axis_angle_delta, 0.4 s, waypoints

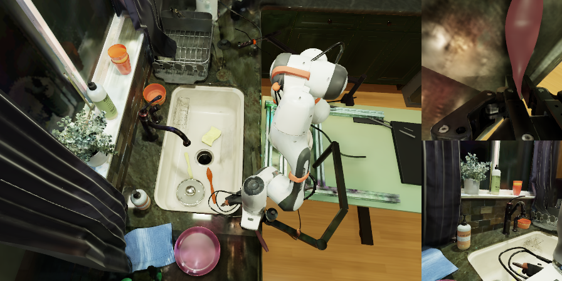R 117 478 15, -15 22 -96, -82 -57 0, 14. Camera 261 698 1221, 7 -45 -89, -99 -14 -1

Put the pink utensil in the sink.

position: 1.5 -1.9 4.6; rotation: -0.17 0.12 -0.98 1.6; gripper: 0.0
